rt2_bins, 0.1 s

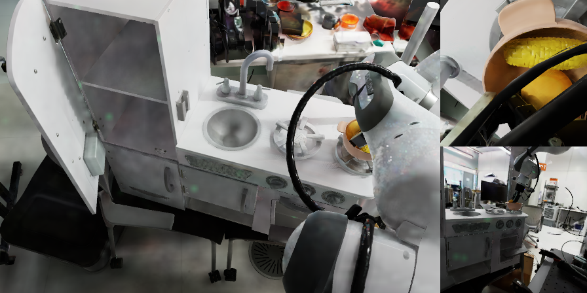R 723 -334 330, 27 16 -95, -68 73 -7, 53. Camera 156 39 1047, 60 -1 -80, -2 -100 0

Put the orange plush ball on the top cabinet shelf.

0 125 129 140 128 126 125 218
